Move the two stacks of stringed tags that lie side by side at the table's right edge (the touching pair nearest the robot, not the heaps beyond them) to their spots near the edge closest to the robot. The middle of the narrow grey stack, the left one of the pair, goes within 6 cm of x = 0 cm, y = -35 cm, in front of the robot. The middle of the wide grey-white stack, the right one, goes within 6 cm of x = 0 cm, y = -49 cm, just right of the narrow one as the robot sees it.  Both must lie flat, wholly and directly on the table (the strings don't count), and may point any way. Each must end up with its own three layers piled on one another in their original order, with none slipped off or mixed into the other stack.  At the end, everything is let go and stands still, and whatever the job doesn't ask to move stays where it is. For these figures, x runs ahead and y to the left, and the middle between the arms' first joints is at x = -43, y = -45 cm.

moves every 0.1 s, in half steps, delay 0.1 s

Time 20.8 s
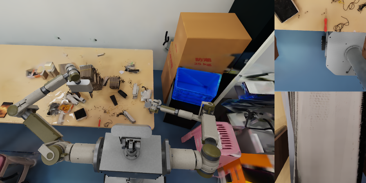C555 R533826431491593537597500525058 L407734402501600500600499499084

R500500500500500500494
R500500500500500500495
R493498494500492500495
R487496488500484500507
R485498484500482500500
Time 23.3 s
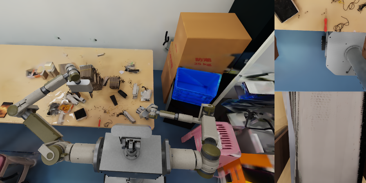C555 R514826410473592527569499573057 L407734402501600500600499499084

R487500477498498501500
R484500476
R485500478
R492500486
R499502496500498500528
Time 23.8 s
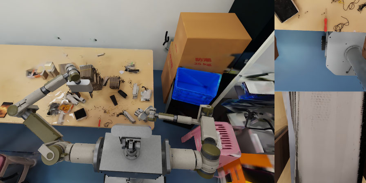C555 R511826405473593526568500573057 L407734402501600500600499499084

R500502500500498500528
R502488499500500500508
R503476497
R502474499
R503474501
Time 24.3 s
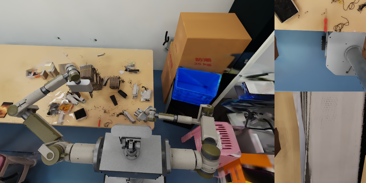C555 R510822404472593526567500574084 L407734402501600500600499499084

R502472499
R504472499
R504472499
R502472499
R501484502
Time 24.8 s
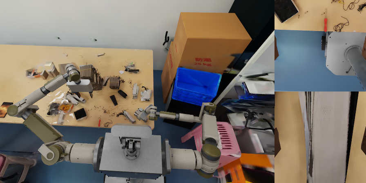C555 R511815403472593526567500574084 L407734402501600500600499499084

R501496502
hold
hold
R495490504500504500500
R482462514498512501500
R469430525496522501500
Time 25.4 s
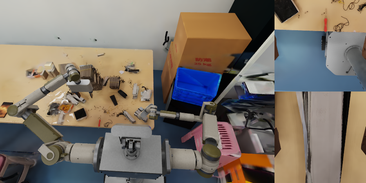C555 R511812404474593526571500570084 L407734402501600500600499499084

R456400529498530501500
R451380524497534499500
R449374512499534498500
R454380503501534497500
R462394496501530497500
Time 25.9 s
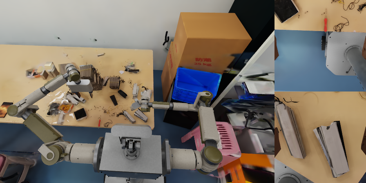C555 R499782408484594530590502543084 L407734402501600500600499499084

R474418493503522497500
R484450493503512497500
R492480497
R498496501
hold
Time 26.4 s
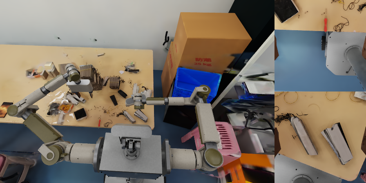C555 R495770407489594533595500533084 L407734402501600500600499499084

hold
hold
hold
hold
hold
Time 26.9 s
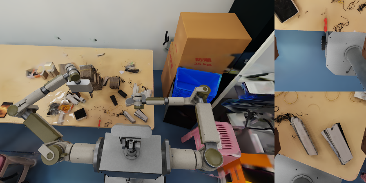C555 R495770407489594533595500533084 L407734402501600500600499499084

hold
hold
hold
hold
hold
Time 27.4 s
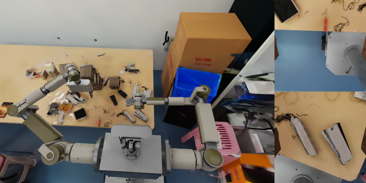C555 R495770407489594533595500533084 L407734402501600500600499499084

hold
hold
hold
hold
hold
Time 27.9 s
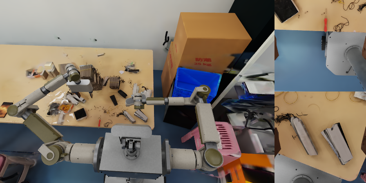C555 R495770407489594533595500532084 L407734402501600500600499499084

done
